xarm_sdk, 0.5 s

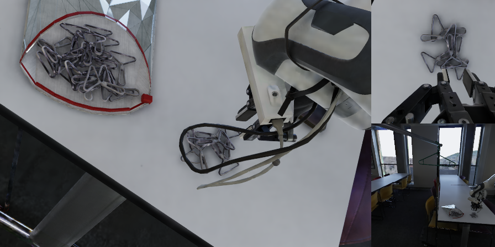R 603 -322 80, 0 -1 -100, 100 -6 0, 27. Camera 302 210 696, 38 -52 -76, -22 -85 47
arm.set_servo_cartesian([603.3, -322.3, 79.9, 179.8, 0.3, 86.8])
arm.set_gripper_position(262)

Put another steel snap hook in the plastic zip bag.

arm.set_servo_cartesian([604.6, -320.7, 75.3, 180.0, 0.2, 86.7])
arm.set_gripper_position(261)
